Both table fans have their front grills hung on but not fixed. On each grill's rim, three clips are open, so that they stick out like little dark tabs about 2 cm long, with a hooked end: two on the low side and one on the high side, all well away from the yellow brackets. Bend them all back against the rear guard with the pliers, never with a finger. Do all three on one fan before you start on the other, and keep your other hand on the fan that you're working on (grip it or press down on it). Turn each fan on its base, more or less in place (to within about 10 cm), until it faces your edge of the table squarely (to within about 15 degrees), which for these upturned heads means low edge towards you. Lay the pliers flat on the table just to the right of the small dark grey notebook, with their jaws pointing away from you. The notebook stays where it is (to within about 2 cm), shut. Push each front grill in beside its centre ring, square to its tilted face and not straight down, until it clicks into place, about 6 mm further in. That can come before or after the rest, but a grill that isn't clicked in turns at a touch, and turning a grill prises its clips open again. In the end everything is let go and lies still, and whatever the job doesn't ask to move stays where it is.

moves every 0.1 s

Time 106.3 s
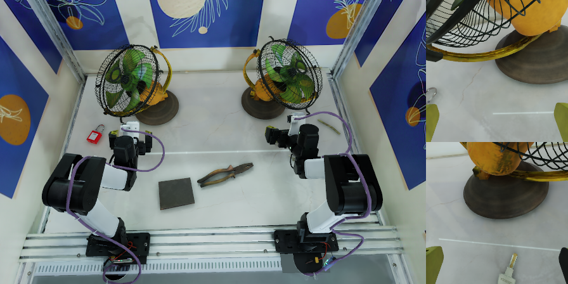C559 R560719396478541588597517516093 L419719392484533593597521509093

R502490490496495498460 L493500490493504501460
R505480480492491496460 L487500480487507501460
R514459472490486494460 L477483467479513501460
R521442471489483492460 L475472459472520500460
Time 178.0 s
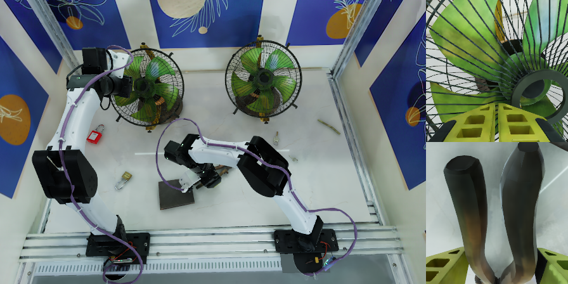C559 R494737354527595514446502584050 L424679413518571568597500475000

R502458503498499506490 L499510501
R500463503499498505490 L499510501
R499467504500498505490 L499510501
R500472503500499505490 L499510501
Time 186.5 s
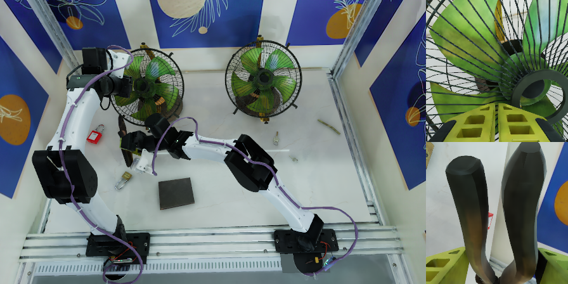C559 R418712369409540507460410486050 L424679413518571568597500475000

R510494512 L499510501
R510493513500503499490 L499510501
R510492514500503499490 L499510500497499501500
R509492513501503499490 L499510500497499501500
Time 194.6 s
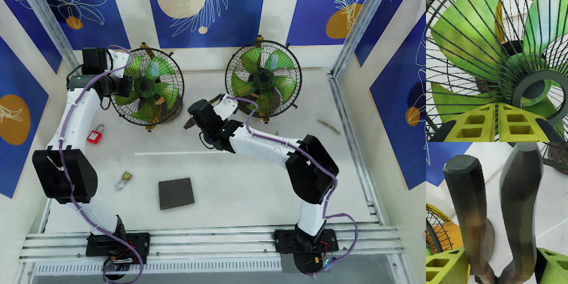C559 R495692399494548588571564470050 L424679414518570569597500474000

R545413496520509505490 L500510498496499501500
R545399499524512508490 L500510498496499501500
R531396504528513513490 L499510498496499501500
R517396511530513517490 L500510498496499501500
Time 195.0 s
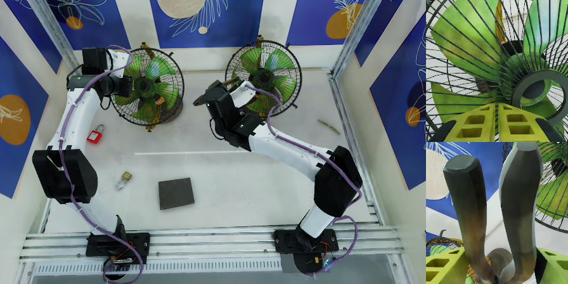C559 R506666400502528596563574477050 L424679414518570569597500474000

R491404525531513521490 L500510498496499501500
R473412534532513524490 L500510498496499501500
R456444543529511522490 L500510498496499501500
R448477545524509517490 L500510498496499501500
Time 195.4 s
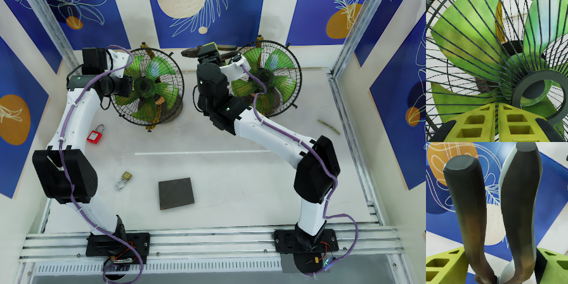C559 R499642413515499599542591495050 L424679414518570569597500474000

R451504537516505510490 L500510498496499501500
R458513528512501507490 L500510498496499501500
R475513516508498504490 L500510498496499501500
R486507511507496504490 L500510498496499500500
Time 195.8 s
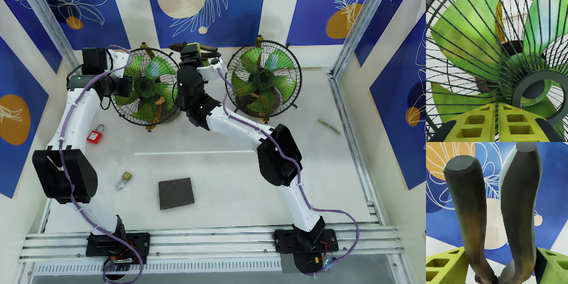C559 R488652424521493597538592499050 L424679414518570569597500474000

R492502508506495503490 L500510498496499500500
R493503508505495502490 L500510498496499501500
R491507508503495500490 L500510498496499501500
R491511508502495499490 L499510498496499501500
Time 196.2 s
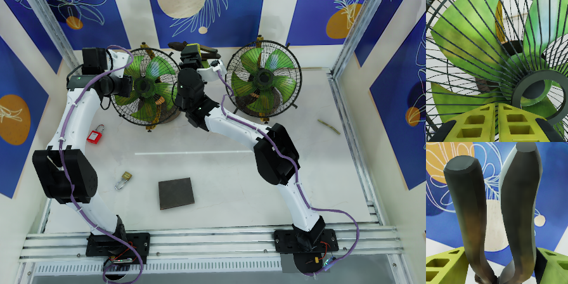C559 R488653425523491597535594501050 L424679414518570569597500474000

R491509507502495498490 L500510498496499501500
R491504504502495499490 L500510498496499501500
R491500503502494499490 L500510498496499501500
R491499502502494499490 L500510498496499501500
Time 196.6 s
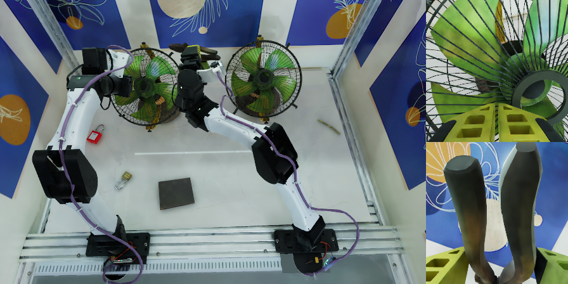C559 R488655426523491597536593500050 L424679414518570569597500474000

R491499502502494499490 L500510498496499501500
R491499502502494499490 L500510498496499501500
R491500502502494499490 L500510498496499501500
R491501502501495498490 L500510498496499500500
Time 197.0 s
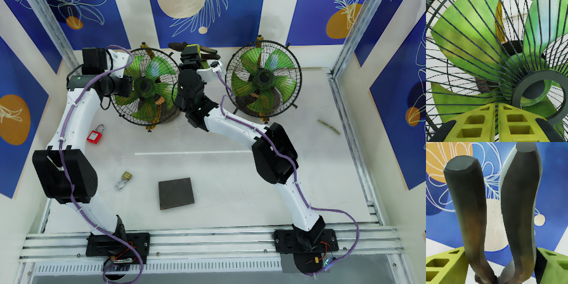C559 R487654426522489597535594502050 L424679414518570569597500474000

R492503502501495498490 L500510498496499500500
R494504502500497498490 L500510498496499501500
R496505502 L500510498496499501500
R498506501 L500510498496499501500
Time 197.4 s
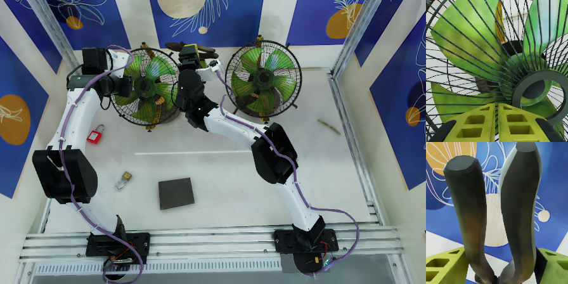C559 R485654426518488598536593504050 L424679414518570569597500474000

R500504501 L500510498496499501500
R501502500 L500510498496499501500
R502501500 L500510498496499501500
L500510498496499501500
L500510498496499501500
L500510498496499501500
L500510498496499500500
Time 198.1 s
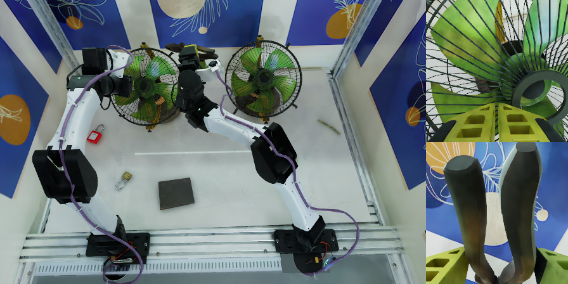C559 R485655427518489598536593504050 L424679414518570569597500474000

L500510498496499500500
L500510498496499501500
L500510498496499501500
R501504504501499501490 L500510498496499501500
R502508508503499501490 L500510498496499501500
R502513511503499501490 L500510498496499501500
R501516513 L500510498496499501500
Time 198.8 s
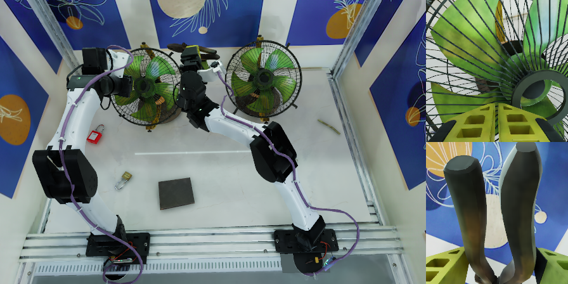C559 R487657429519488597536593505050 L424679414518570569597500474000

R498517511 L500510498496499501500
R496516509 L500510498496499501500
R495513506 L500510498496499500500
R496512505 L500510498496499500500
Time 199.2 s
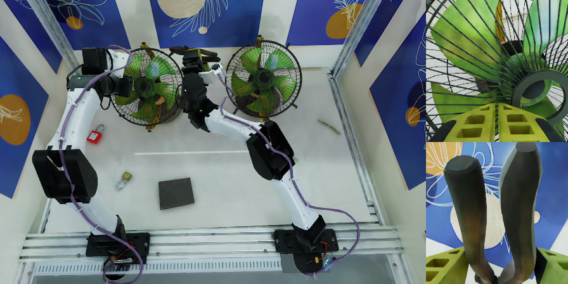C559 R487662432519488597536593505050 L424679414518570569597500474000

R495512504 L500510498496499501500
R495513503500499501490 L499510498496499501500
R491514501 L499510498496499501500
R489513498 L500510498496499501500
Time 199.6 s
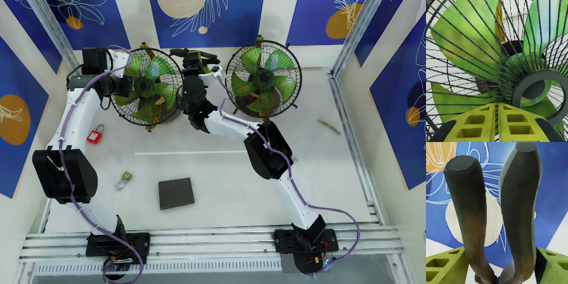C559 R487666433519488597537593504050 L424679414518570569597500474000

R487511496 L500510498496499501500
R488509495 L500510498496499501500
R488505493 L500510498496499501500
R488502492 L500510498496499501500
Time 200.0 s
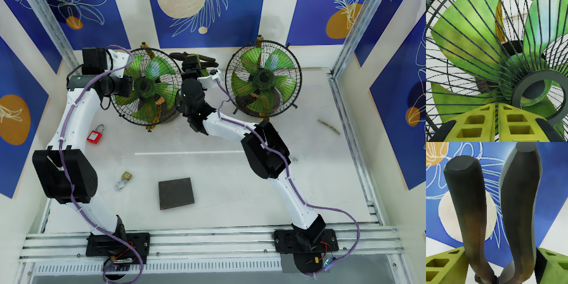C559 R486670433519489598538592503050 L424679414518570569597500474000

R489500492 L500510498496499501500
R489499492502499502490 L500510498496499501500
R489499492 L500510498496499501500
R489499492 L500510498496499500500
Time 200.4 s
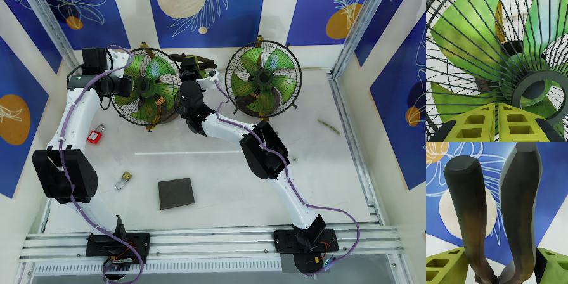C559 R484671432518488598538593504050 L424679414518570569597500474000

R492498495501499501490 L500510498496499500500
R495497498 L500510498496499501500
R503489505500498500490 L500510498496499501500
R510480512 L499510498496499501500
R515468512501495494490 L500510498496499501500
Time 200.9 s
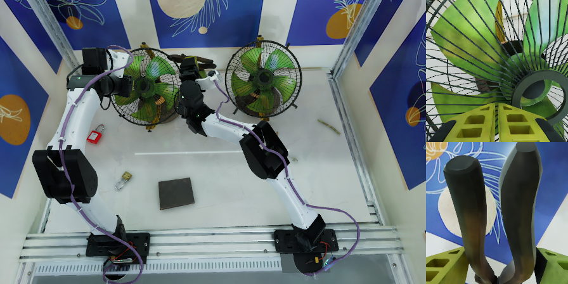C559 R484672433517489598540592503050 L424679414518570569597500474000

R520453509503494489490 L500510498496499501500
R526431494507490479490 L500510498496499501500
R529411477509487471490 L500510498496499501500
R525403460513483465490 L500510498496499501500
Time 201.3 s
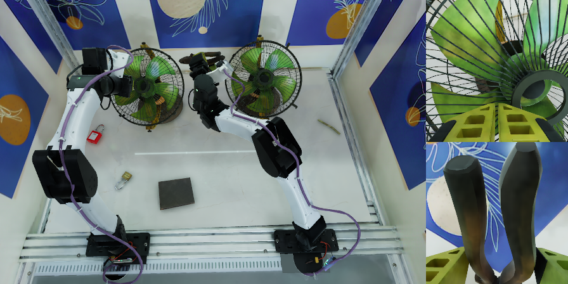C559 R493667435506490599562579504050 L424679414518570569597500474000

R519402452516481463490 L500510498496499501500
R511420446518479461490 L500510498496499501500
R505440446518479460490 L500510498496499500500
R500459445519478459490 L500510498496499500500
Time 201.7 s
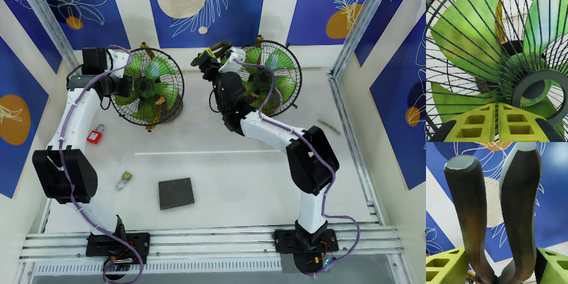C559 R499651423484484597582552522050 L424679414518570569597500474000

R498468444521478460490 L500510498496499501500
R498470440525477461490 L499497492496499501500
R500468437528477464490 L498484485496499501500
R501469435532476466490 L508469480498500500500
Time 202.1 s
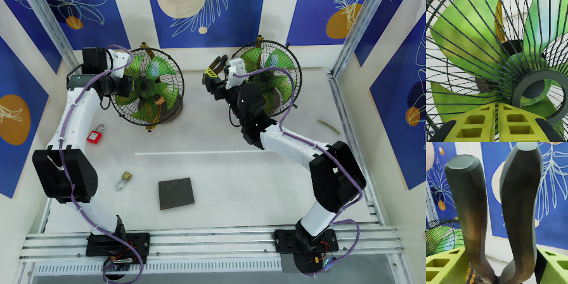C559 R499653406451487587587506550050 L424679413518572567597500474000

R502471434534476468490 L517454474500501500500
R502479435537475469490 L542444479506504499500
R502486437538475470490 L564438483511507498500
R503495439540475470490 L580444486513508496500
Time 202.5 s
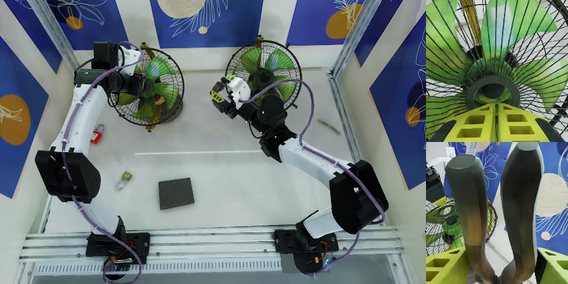C559 R501657390427490568567465566050 L439674410524573565594499466000

R504501441542475472490 L581447489514507494500
R506510443544474473490 L576451496516505493500
R507517446545474474490 L575452504518504492500
R511526452546474475490 L577457510518503491500
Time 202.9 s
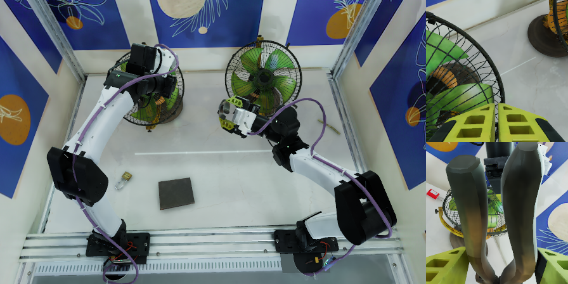C559 R504670377411499545533431564050 L467671408535568565588498453000

R514533456547475477490 L578463514518502491500
R518535466544478481490 L579464513518502490500
R520536475540481484490 L579461513520501488500
R518530485532486489490 L579457511521501487500
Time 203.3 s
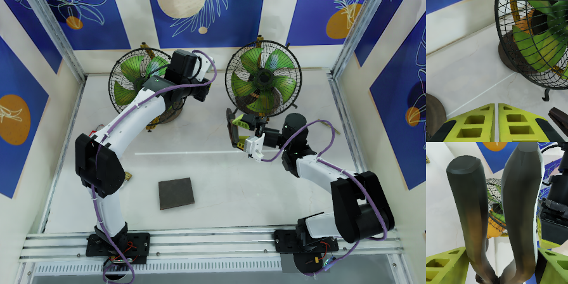C559 R511684369404506528506409541050 L494676410543562566584500445000

R516527492525490492490 L579454510522501485500
R512520495518493494490 L572453508521500485500
R509514496514494496490 L565452507520500484500
R506509497511495497490 L550452507518498485500
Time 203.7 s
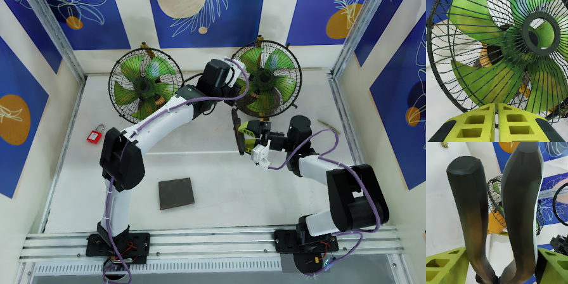C559 R516691369403508525499404527050 L519679411551551569579501439000

R504509496507496498490 L539452508516497486500
R502506496504497498490 L527451507514496487500
R500504497 L521451506513496487500
R500502497 L515452504511497488500
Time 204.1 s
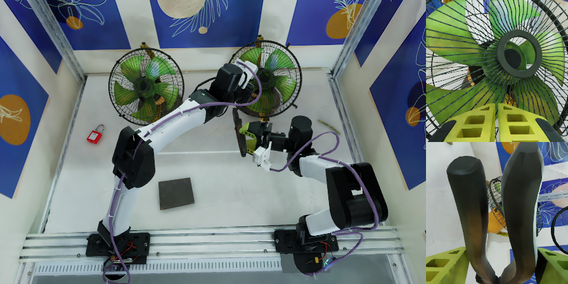C559 R517692368403509524497403522050 L528680412554545571579502439000

R500502497 L513453503510497489500
R500503497 L509453501509497490500
R499503498 L506453500508497490500
R499503498 L504453499508497491500
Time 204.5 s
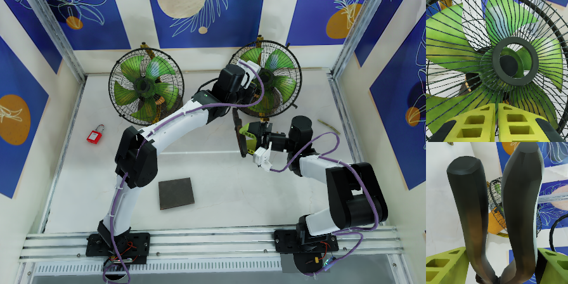C559 R517692368403509523496402521050 L529679413554542572579502439000

R499502499 L504454499507497491500
L504455499507497491500
L504455499507497491500
L503461498506498492500
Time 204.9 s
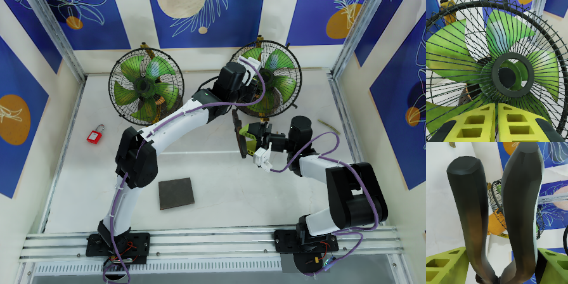C559 R517693368403509522496403523050 L531674413555538574580501440000

L500472498504498495500
L498482498502499497500
R500498500 L497486499
R500498501 L497488498
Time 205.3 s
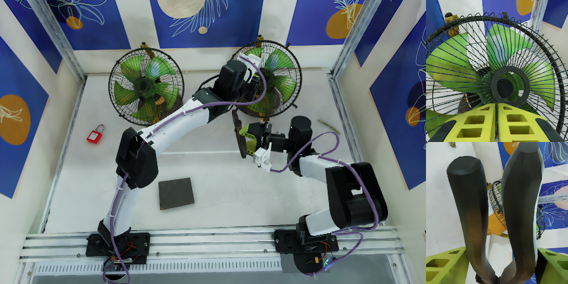C559 R517693368403510522496403523050 L531671414555535576581500441000

L497490498
R500498501 L497491498
L497491498
L497492498
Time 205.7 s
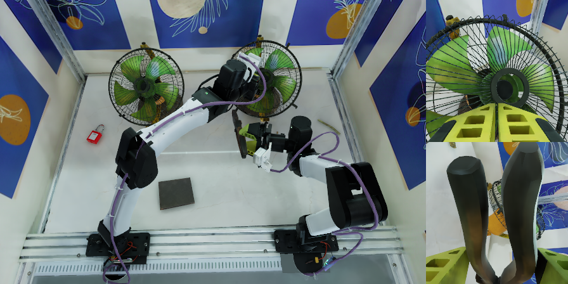C559 R517693368403510522496403523050 L531670413555534576581500441000

L498494498
L498498499
L499502500
L500505500
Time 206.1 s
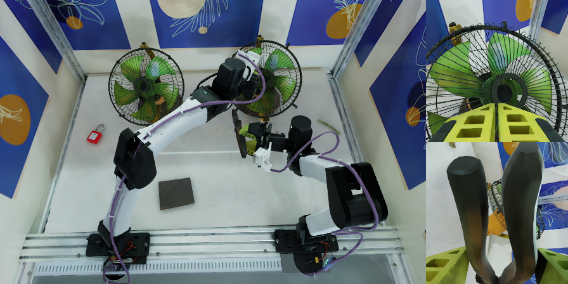C559 R517693368403509522496403523050 L531667413556533576581500441000

L500505500
L500505500
L500505500
L500505500
L500504500
L500504500
L501504500
L501503500
L501503500
L501511504
L503520507
L503528511
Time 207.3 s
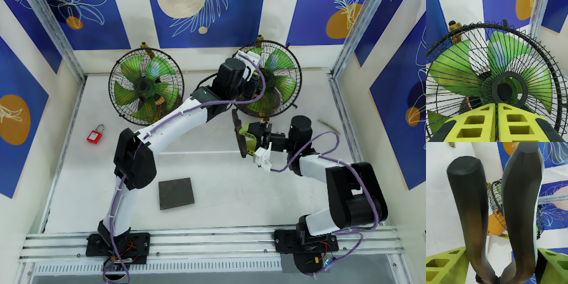C559 R517693368403509522496403523050 L531668413556533576581500441000

L505535513
L505539516
L505541518
L505544518
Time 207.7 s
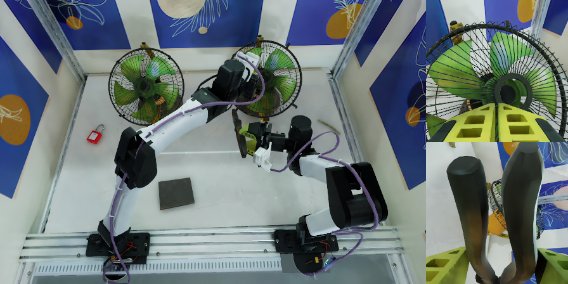C559 R517693368403509522496403523050 L531670415556531577581499442000

L505547517498501503500
L505545513498501503500
L505542511498501503500
R502504504501499501490 L505538509498501503500
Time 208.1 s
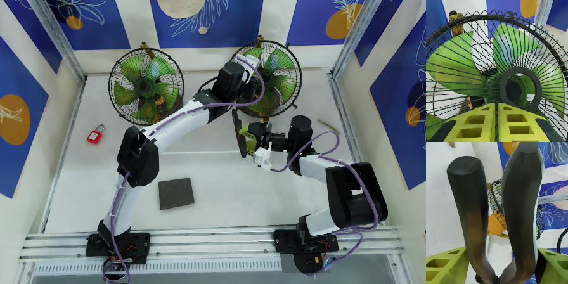C559 R517693368403509522496403523050 L531674417555532577582499442000

R504508509503498501490 L505534509499501502500
R504512512503498501490 L504533508498501502500
R503511511504499501490 L504533508498501503500
R501508508504499501490 L503534507498501503500
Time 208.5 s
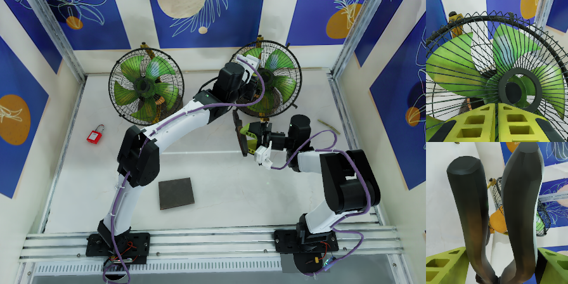C559 R518698372403509521496403524050 L531674418555531577582499442000

R500508506504500501490 L503534507498501503500
R501508505503499501490 L503531506498501503500
R502509505502499500490 L502520504498501502500
R505504506501499500490 L501513502
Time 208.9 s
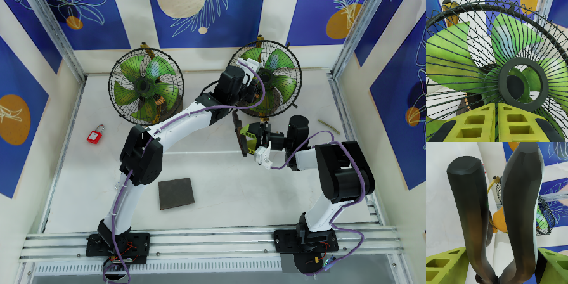C559 R519702374402509520496403524050 L532679419556531577581499441000

R508499506500500500490 L499513501498500502500
R509496506 L499514501498500503500
R509497506499500500490 L498514501497500503500
R508497507 L498514501497500503500
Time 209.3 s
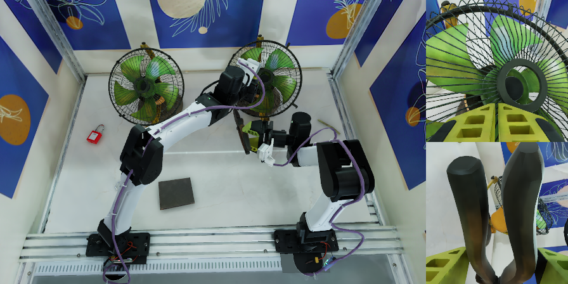C559 R520701375402508518497403525050 L533679419557530577580500441000

R508497508501503499490 L498513501497500503500
R507497508502504499490 L498513501497499503500
R507497509503504499490 L498513501497499503500
R507496511504505499490 L498513500497499503500
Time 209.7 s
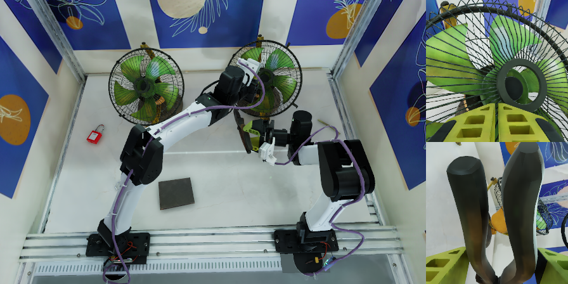C559 R521700375402508516497403526050 L533679419557530576580499440000

R507494512505506499490 L497512500497499503500
R501497508506507499490 L497512500497499503500
R495499503507508499490 L497512500497499503500
R489507494501509500490 L497512500497499503500
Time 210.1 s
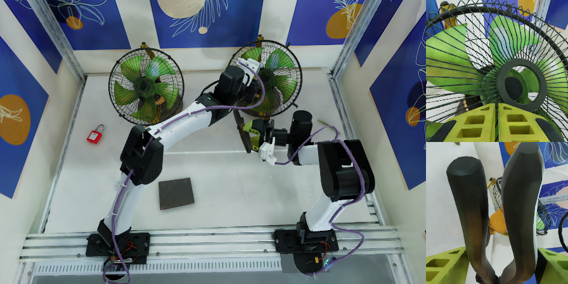C559 R520700375402507517497403524050 L533679419557530576580499440000

R484515485493509500490 L498512500497499503500
R495513484477513502490 L498512500497499503500
R508506486463515505490 L498511500497499503500
R521494491457520508490 L498511500497499503500
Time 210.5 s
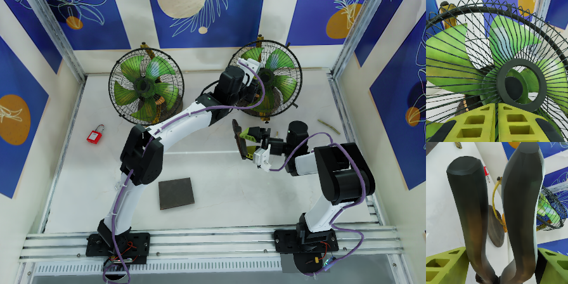C559 R519703370403510524501410543050 L533679419557530576580499440000

R527487492454522510490 L498511500497499503500
R531489494452524512490 L498511500497499502500
R531496495450525514490 L498511500497499502500
R533502498449527516490 L498511500497499502500
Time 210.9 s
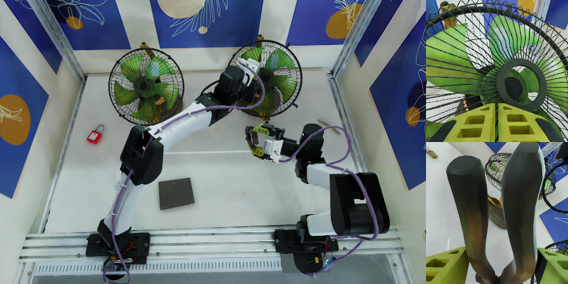C559 R528695369409510540523432569050 L533679419557530576580499440000

R535504501450529517490 L498511500497499503500
R539504507452531519490 L498511500497499503500
R542503511455533520490 L498511500497499503500
R546502516458535522490 L498511500497499502500
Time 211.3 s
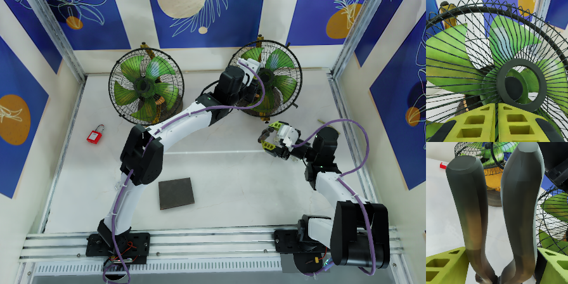C559 R540692372421514559553468579050 L533679419557530576580499440000

R549499519461537523490 L498511500497499502500
R553491524466538524490 L498511500497499502500
R557483527470540524490 L498511500497499503500
R560479527474541524490 L498511500497499503500
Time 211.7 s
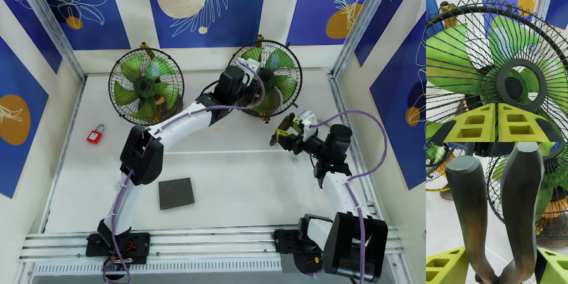C559 R556690379441523578581507559050 L533679419557530576580499440000

R561479526476541524490 L498511500497499503500
R562480524478542526490 L498511500497499502500
R563481524479542527490 L498511500497499502500
R562484525480542528490 L498511500497499503500
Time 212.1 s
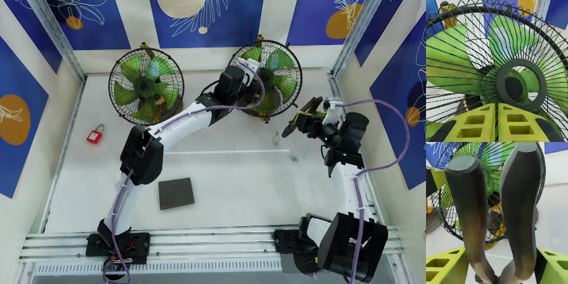C559 R573682387467530590591535522050 L533679419557530576580499440000

R562487526481542528490 L498511500497499503500
R553489525484538526490 L498511500497499503500
R546489524487535524490 L498511500497499502500
R535491520491528519490 L498511500497499502500
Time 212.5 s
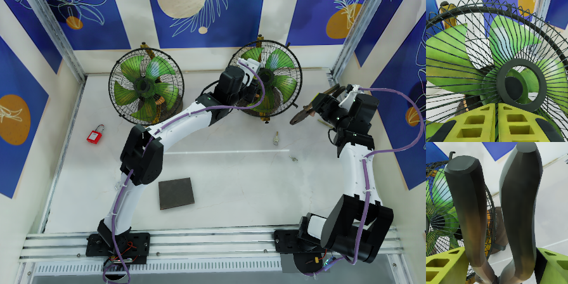C559 R588679395489540591581556485050 L533679419557530576580499440000

R528492518494523515490 L498511500497499502500
R520493513496518511490 L498511500497499503500
R516491511498515508490 L498511500497499503500
R513490508500512505490 L498511500497499503500
